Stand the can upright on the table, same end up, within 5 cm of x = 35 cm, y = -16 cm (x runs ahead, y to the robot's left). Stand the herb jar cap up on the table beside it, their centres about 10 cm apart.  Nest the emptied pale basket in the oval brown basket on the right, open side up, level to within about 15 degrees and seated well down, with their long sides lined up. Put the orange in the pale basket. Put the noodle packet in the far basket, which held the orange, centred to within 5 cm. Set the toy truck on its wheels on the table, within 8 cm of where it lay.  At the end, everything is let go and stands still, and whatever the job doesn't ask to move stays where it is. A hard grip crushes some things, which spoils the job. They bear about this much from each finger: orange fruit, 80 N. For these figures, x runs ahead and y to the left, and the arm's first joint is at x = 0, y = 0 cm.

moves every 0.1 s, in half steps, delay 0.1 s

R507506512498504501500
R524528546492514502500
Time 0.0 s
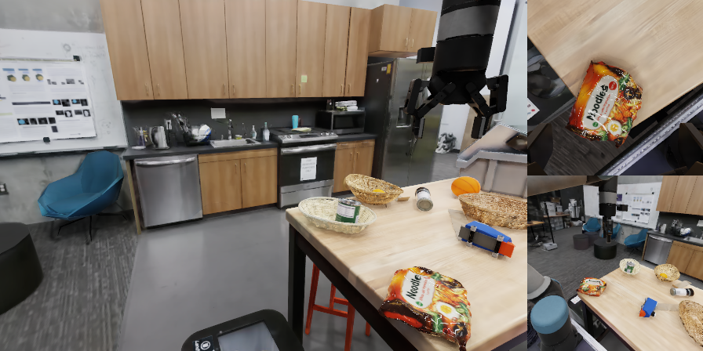C517 R582522370501600499597498476085

R557558590483528507500
R601598639473544512500
R652638676465562519500
R633620645470552516500
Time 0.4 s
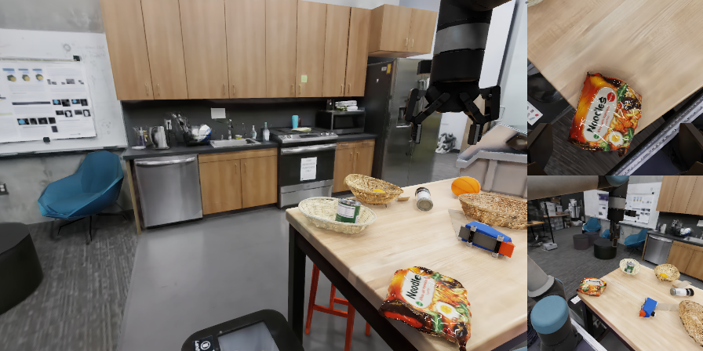C517 R588528380499600493594499467085

R674648650466562520500
R635612605474546516500
R679644607471556522500
R717670598468566528500
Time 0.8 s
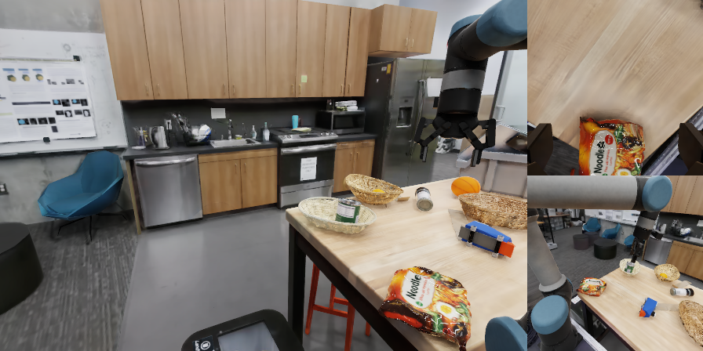C517 R606544398488598481584500446085

R682642576474554523500
R706660561474560527500
R707662540476560528500
R662628525483548523500
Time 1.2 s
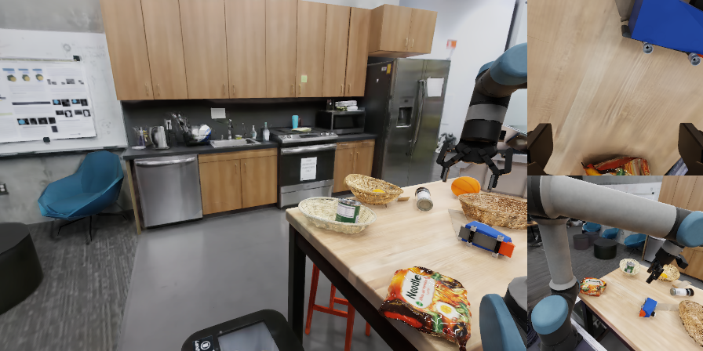C517 R630562408473593475569500427085

R651620513484544522500
R616594502489534517500
R580566498490524512500
R550542496495516507500
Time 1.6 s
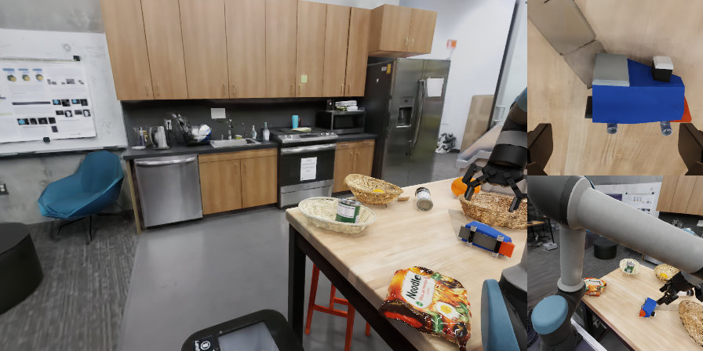C517 R648576411460588475554500416085

R526524498496510505500
R512512498
R504508500
R502506499
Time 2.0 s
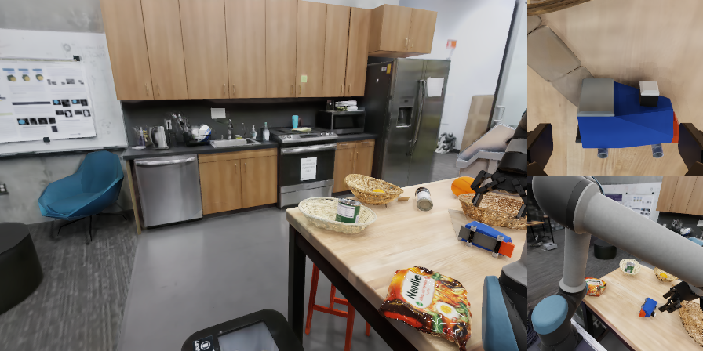C517 R653580410457587475549500413085

hold
hold
hold
hold
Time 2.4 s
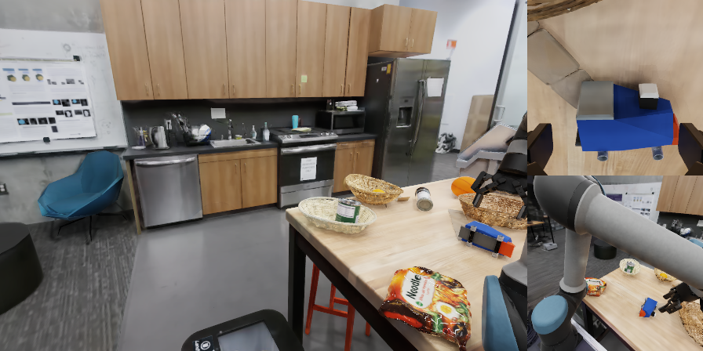C517 R653581410456587475549499413085

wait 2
R493534495500498500500
R477596483500496500500
R467626477
R470612477
R477580483
R485546490
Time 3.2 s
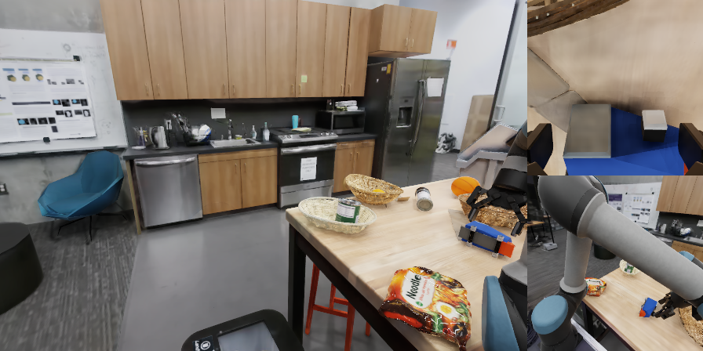C517 R651592408457586475549499413085

R493522495
R495510498
R497504499
hold
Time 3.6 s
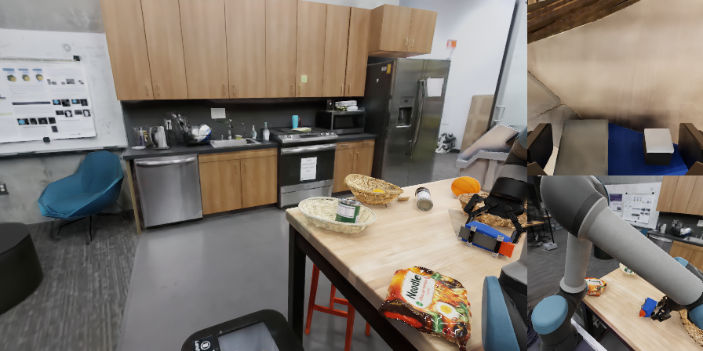C517 R649597407457586475550499413085

hold
hold
hold
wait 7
R500500500502500499460
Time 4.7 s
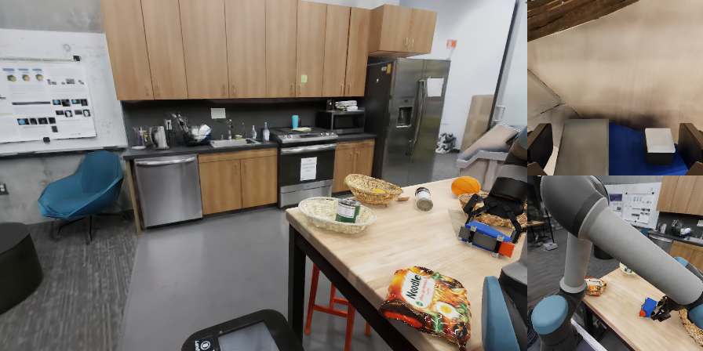C517 R649597407457586474550499413085

R500500500500500500460
R500500500500500500460
hold
R499500498500500500460
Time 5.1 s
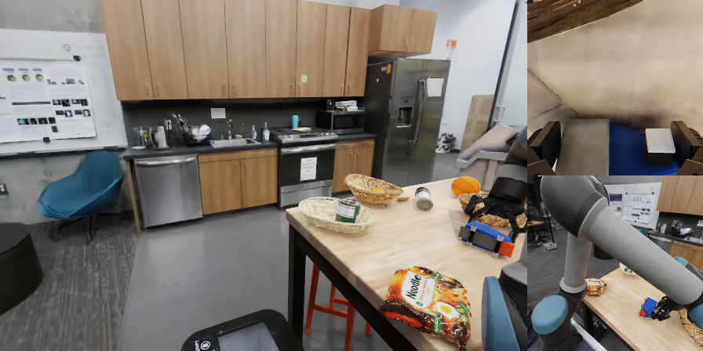C517 R649596407457587475550499413072

R499500498500500500460
R499500498500500500460
R499500498500500500460
hold
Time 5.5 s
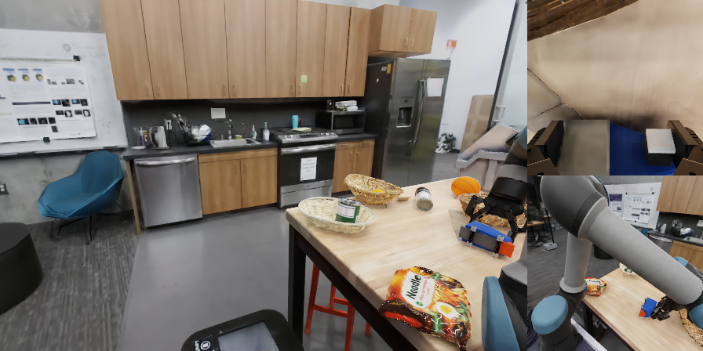C517 R649596407457587475550499413069

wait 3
R501488502
R501476502
R500468500509502486490
R500462500516506474490
R498462501522508461490
R498464501527512452490
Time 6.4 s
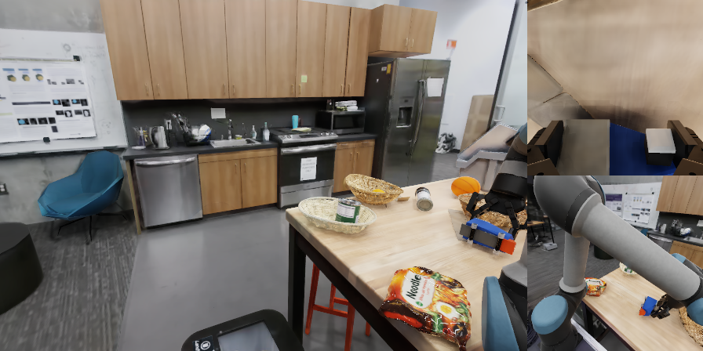C517 R649593407461589477549500413069

R496466502528512447490
R496466500529514444490
R496468500528514442490
R497468499528514442490
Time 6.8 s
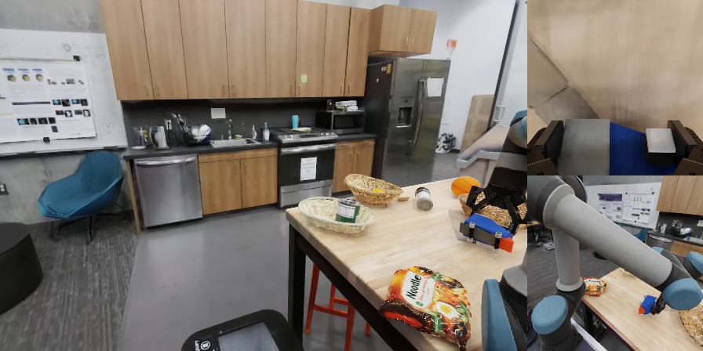C517 R649589407480597489545499411069

R497470499528514442490
R497472499527514440490
R497474499526514441490
R497476499526514441490
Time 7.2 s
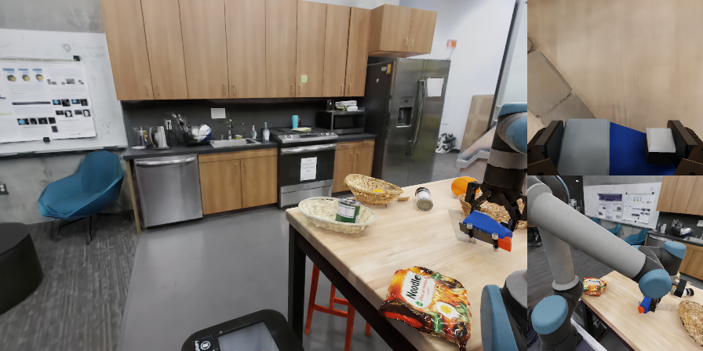C517 R649586407504600501540499408069

R495478498525514440490
R495480498523514440490
R495482498523514440490
R495484498522514439490
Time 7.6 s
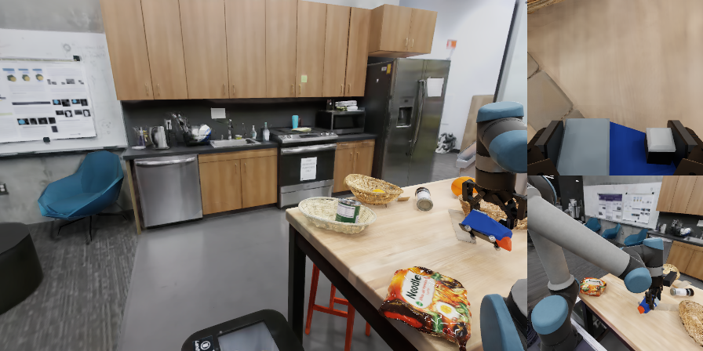C517 R649583406529595510534499406069

R496486497522514439490
R496488497520514440490
R496492497516510453490
R495496498514510454490
